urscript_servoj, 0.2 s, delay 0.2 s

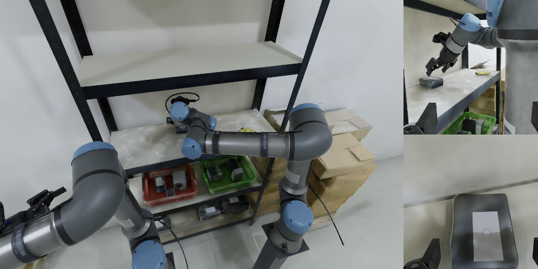R joints -29 -99 -91 -64 48 66, 565 67 68, 69 -14 -71, -21 -98 -1, 87. L joints 11 -96 -93 -175 76 180, 161 511 149, 41 -91 7, -91 -41 0, 88. Camera -303 205 729, 73 -21 -65, -27 -96 1
servoj([-0.5028, -1.7245, -1.5809, -1.1089, 0.8341, 1.1435]) # right
rq_move(2) # right
servoj([0.1868, -1.6763, -1.6218, -3.0566, 1.3331, 3.1370]) # left
rq_move(0) # left

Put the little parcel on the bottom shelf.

servoj([-0.5583, -1.7896, -1.6058, -0.9688, 0.8537, 1.0652]) # right
rq_move(0) # right
